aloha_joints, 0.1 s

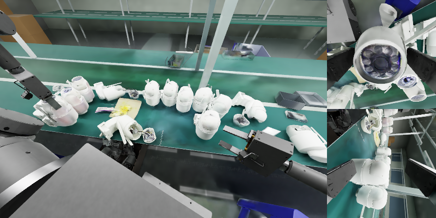R joints 137 -51 30 112 90 -27 59, 446 -86 186, 25 95 -21, 6 20 98, 86. L joints -114 59 151 -112 -139 59 -139, 235 670 217, 2 -1 -100, 9 100 0, 86. Torso joints 496. Base. Head 27 48. Camera 144 34 586, 60 31 -74, 46 -89 0
[-1.982, 1.028, 2.636, -1.963, -2.427, 1.027, -2.429, 1.00, 2.395, -0.894, 0.516, 1.959, 1.579, -0.465, 1.038, 1.00, 0.496, 0.000, 0.000, 0.000, 0.473, 0.836]

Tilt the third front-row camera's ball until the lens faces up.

[-1.953, 0.990, 2.684, -2.002, -2.395, 0.928, -2.423, 0.52, 2.395, -0.894, 0.516, 1.959, 1.579, -0.465, 1.038, 1.00, 0.496, 0.000, 0.000, 0.000, 0.471, 0.835]
